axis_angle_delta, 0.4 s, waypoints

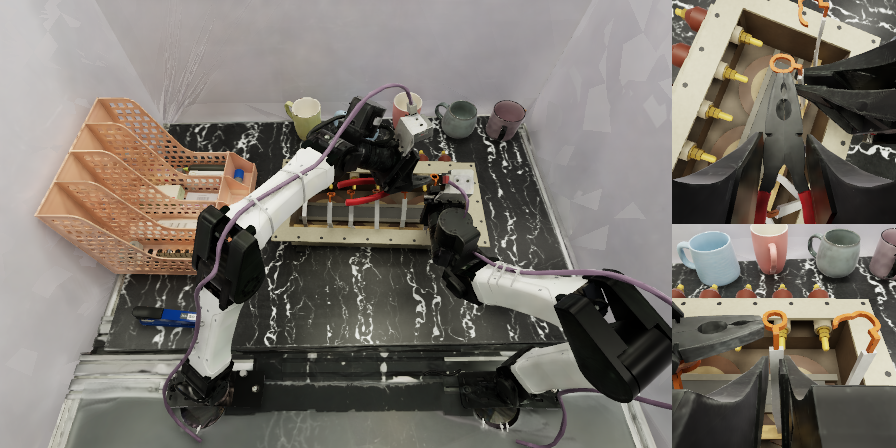R 389 -169 169, 100 -5 -7, -5 -100 -1, 10. L 395 -104 209, 20 -82 -53, -95 -30 11, 31. Camera -94 31 847, 51 2 -86, 1 -100 -2

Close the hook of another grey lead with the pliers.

right position: -3.1 0.1 -0.4; rotation: -0.16 -0.97 -0.20 3.7; gripper: 0.0
left position: 0.4 6.1 0.9; rotation: -0.81 -0.46 -0.36 0.5; gripper: 0.4
